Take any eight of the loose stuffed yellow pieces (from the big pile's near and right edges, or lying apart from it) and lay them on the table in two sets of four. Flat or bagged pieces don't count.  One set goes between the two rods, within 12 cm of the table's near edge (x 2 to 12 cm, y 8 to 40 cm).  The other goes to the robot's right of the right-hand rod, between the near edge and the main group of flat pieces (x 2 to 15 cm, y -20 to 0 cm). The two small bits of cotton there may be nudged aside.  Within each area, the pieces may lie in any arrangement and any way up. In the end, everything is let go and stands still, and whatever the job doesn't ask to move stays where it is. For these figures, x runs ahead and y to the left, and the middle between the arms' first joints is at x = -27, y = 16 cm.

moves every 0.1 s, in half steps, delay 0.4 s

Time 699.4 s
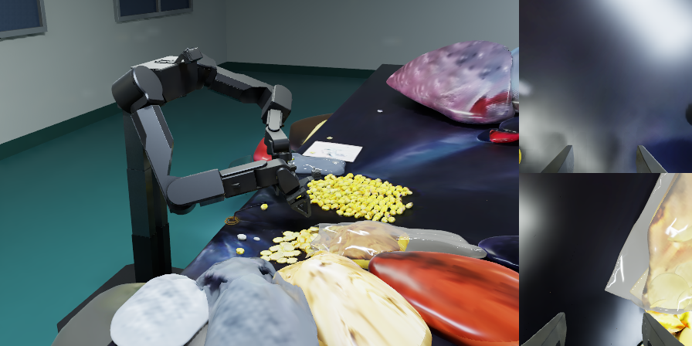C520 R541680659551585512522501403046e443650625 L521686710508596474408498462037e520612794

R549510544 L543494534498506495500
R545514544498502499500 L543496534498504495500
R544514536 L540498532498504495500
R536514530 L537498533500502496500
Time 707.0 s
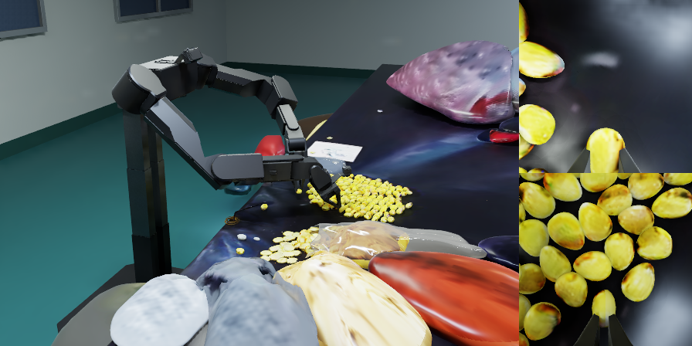C520 R569687686555583511520500402005e472640650 L536689722507594466402501481015e518605804

R483486480 L496490498
R471480465 L488488492
R460482459 L481488488
R454488458 L476490485
R455486461 L474492484499500502500
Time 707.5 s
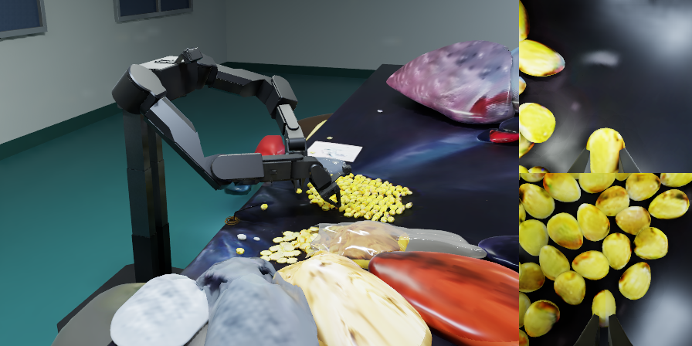C520 R569686685555583510520499402005e471640648 L536688722507594466402501481015e518605804

R456484464 L473496483
R454484463 L470498480499500502500
R452490462504500502500 L468500479
R453490460 L465502477499500502500
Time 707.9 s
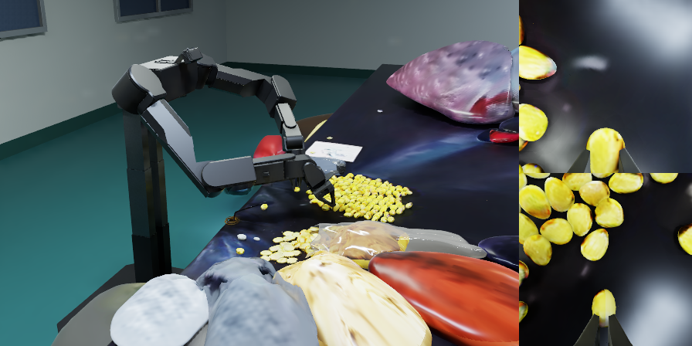C520 R562682676555583509520498402005e464643639 L533686721508594467402501480015e518604805

R452490462 L461506475
R450492463502500501500 L458504469498504504500
R447498463 L460502468496502503500
R449498464 L461502471
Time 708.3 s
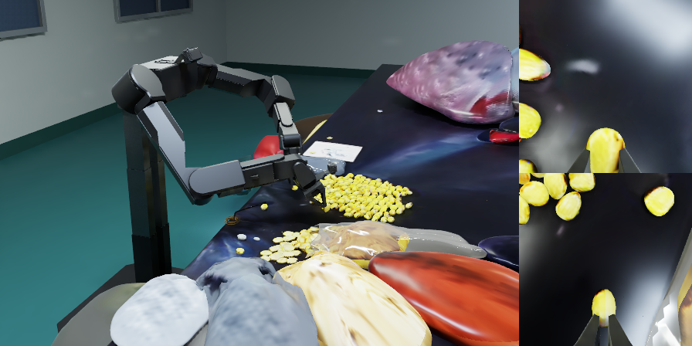C520 R553679667554583510520499402005e456645630 L531684720510594467403502476015e518605805

R447498463501500503500 L460504473499502502500
R444500464 L458506472
R445502467 L459504470497502501500
R443504466 L462504474
